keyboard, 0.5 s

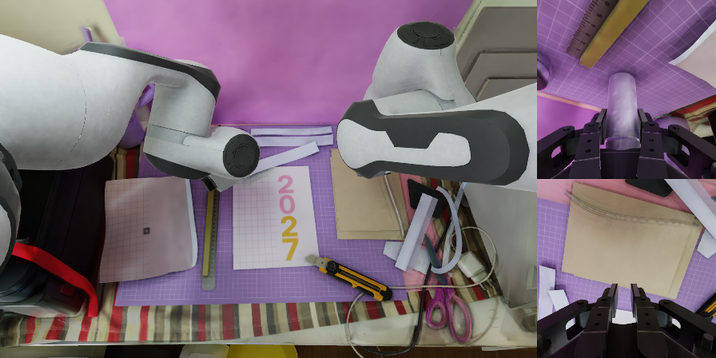R 199 630 371, 0 100 0, 24 0 -97, 16. L -182 702 474, -44 71 55, -78 0 -63, 31. Camera 757, 1 88 47, 100 -1 0

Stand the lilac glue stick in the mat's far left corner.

R> x1 L> r9 x31
